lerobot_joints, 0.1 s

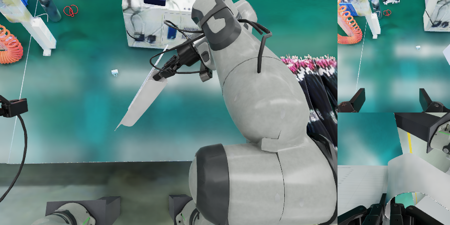R joints 29 15 -33 -114 51 93 95, 500 -80 356, -30 71 -63, -76 22 61, 11. L joints 5 -64 6 -160 2 126 7, 352 307 501, 50 0 -86, 0 -100 0, 88. Camera 163 -54 1047, 28 -9 -96, -2 -100 8
{"right_j1.pos": 29.2, "right_j2.pos": 14.7, "right_j3.pos": -33.4, "right_j4.pos": -113.7, "right_j5.pos": 51.3, "right_j6.pos": 92.8, "right_j7.pos": 94.5, "right_grip.pos": 12, "left_j1.pos": 4.9, "left_j2.pos": -63.6, "left_j3.pos": 5.7, "left_j4.pos": -160.5, "left_j5.pos": 2.0, "left_j6.pos": 126.5, "left_j7.pos": 6.8, "left_grip.pos": 100}

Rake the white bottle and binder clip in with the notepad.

{"right_j1.pos": 31.5, "right_j2.pos": 12.7, "right_j3.pos": -34.5, "right_j4.pos": -112.0, "right_j5.pos": 41.0, "right_j6.pos": 94.1, "right_j7.pos": 98.8, "right_grip.pos": 0, "left_j1.pos": 4.9, "left_j2.pos": -63.6, "left_j3.pos": 5.7, "left_j4.pos": -160.5, "left_j5.pos": 2.0, "left_j6.pos": 126.5, "left_j7.pos": 6.8, "left_grip.pos": 100}
